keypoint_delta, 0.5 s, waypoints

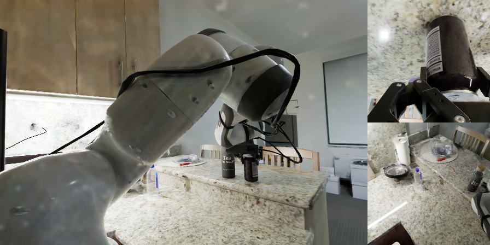R 324 189 891, 32 82 47, -83 0 56, 67. Camera 567, 0 -3 100, 100 4 0

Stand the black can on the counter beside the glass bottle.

R498498499468499522534499477
